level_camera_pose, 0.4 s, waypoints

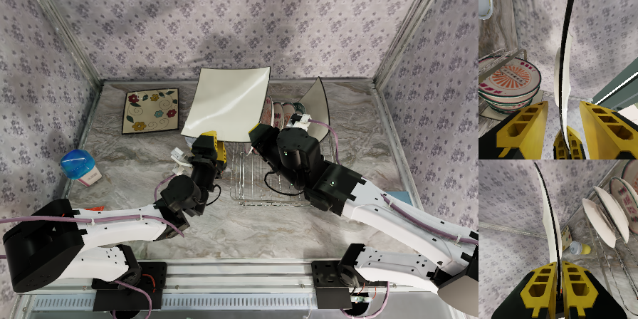R 37 554 395, -48 32 82, 46 88 -7, 5. L -63 591 399, 27 -11 96, -29 -96 -3, 41. Camera 852, -1 87 50, 100 1 0
R509639349452532582546588493005 L484648350527489596471404497041

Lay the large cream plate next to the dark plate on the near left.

R509639349452532582546588493000 L485648353528489595471404497042
